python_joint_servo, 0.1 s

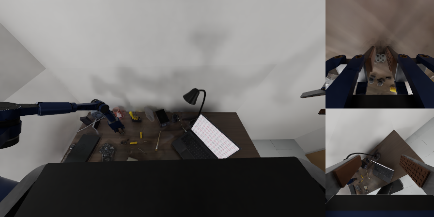R joints 95 -64 -152 -72 -145 -100, 254 -513 564, 54 12 -83, -54 -71 -45, 75. L joints 36 54 -60 89 -47 120, 443 398 23, 0 0 -100, 47 -88 -1, 22. Torso joints 238. Base. Camera 21 2 861, 62 2 -78, -2 -100 -4
right.servo_j([1.649, -1.116, -2.648, -1.250, -2.523, -1.742])
right.gripper.move(0.075)
left.servo_j([0.635, 0.940, -1.042, 1.551, -0.817, 2.091])
left.gripper.move(0.022)
torso.move(0.238)
base.move(0.000, 0.000, 0.000)

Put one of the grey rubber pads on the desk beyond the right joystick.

left.servo_j([0.643, 0.954, -1.023, 1.549, -0.811, 2.099])
left.gripper.move(0.018)
